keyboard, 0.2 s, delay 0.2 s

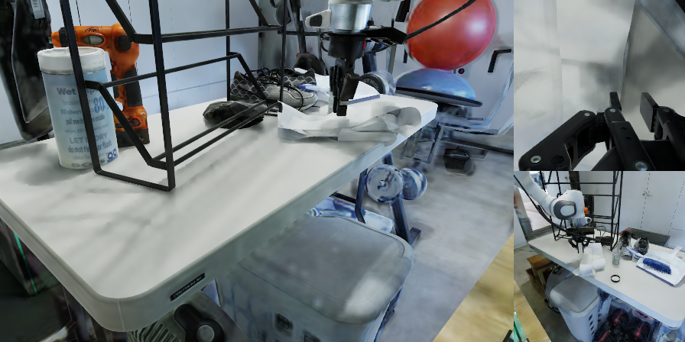R 192 200 778, 1 100 0, 9 0 -100, 27. Camera 280, 0 42 91, 100 -1 0

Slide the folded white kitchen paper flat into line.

-
